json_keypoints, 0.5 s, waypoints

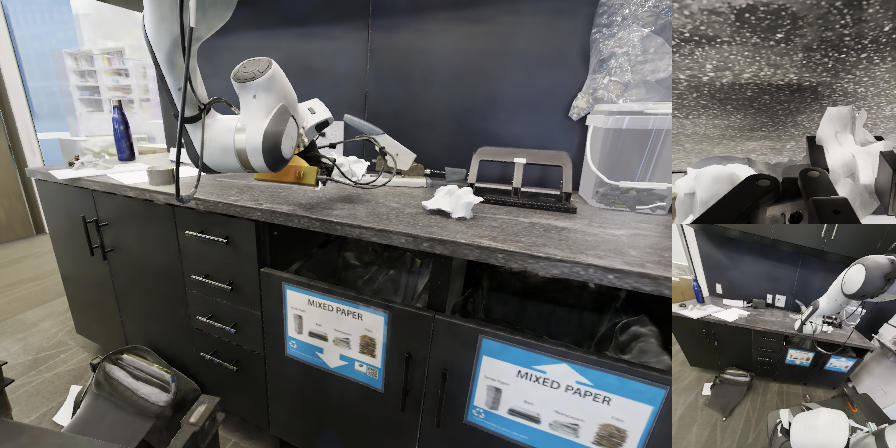R 814 -16 63, 75 -9 -65, 13 99 1, 27. Camera 34 -242 223, 92 21 -32, 23 -97 1
{"arm": {"points": [723.3, -4.8, 141.3, 810.8, -39.1, 63.0, 816.9, 7.7, 63.6]}}

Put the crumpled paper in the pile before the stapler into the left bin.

{"arm": {"points": [546.3, 6.1, 164.7, 631.3, -12.9, 81.5, 633.3, 7.2, 81.5]}}
